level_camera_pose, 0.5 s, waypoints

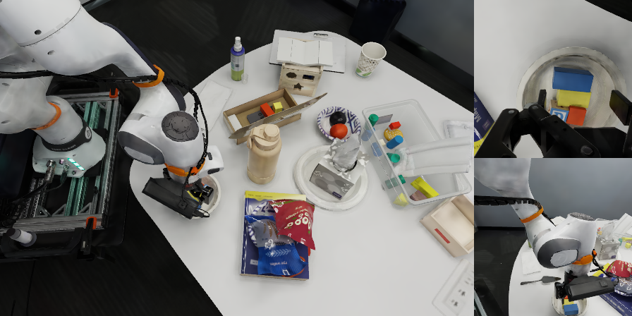R -137 826 312, -8 100 -4, -88 -5 48, 76. Camera 918, 0 88 47, 100 0 0
R466707328492600496412495548076

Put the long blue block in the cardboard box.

R465722328490599498414492551076
